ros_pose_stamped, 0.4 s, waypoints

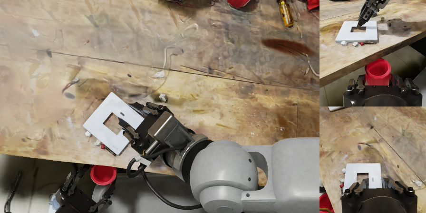R 362 165 13, 38 43 -82, 77 -64 3, 30. L 246 206 -63, 59 -49 -64, -64 -77 0, 54. Camera 289 203 847, 10 -12 -99, -2 -99 12
right_pose: {position: {x: 0.3617, y: 0.1653, z: 0.0134}, orientation: {x: -0.861, y: -0.409, z: -0.278, w: 0.117}}
right_gripper: {position: 0.0297}
left_pose: {position: {x: 0.2458, y: 0.2065, z: -0.0630}, orientation: {x: 0.851, y: -0.310, z: 0.399, w: 0.143}}
left_gripper: {position: 0.0543}

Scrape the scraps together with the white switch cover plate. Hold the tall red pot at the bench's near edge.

right_pose: {position: {x: 0.3437, y: 0.1795, z: 0.0125}, orientation: {x: -0.862, y: -0.410, z: -0.275, w: 0.118}}
right_gripper: {position: 0.0000}
left_pose: {position: {x: 0.2470, y: 0.2097, z: -0.0635}, orientation: {x: 0.851, y: -0.309, z: 0.399, w: 0.143}}
left_gripper: {position: 0.0134}
